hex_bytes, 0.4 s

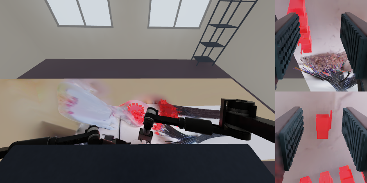R 69 829 221, 0 100 0, 96 0 -28, 35. L -24 812 143, 57 82 1, -2 0 100, 36. Base. Camera 893, 1 72 70, 100 -2 0

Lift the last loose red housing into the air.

7F97FC8028008008009088338517C97FD6A18158EA800800800
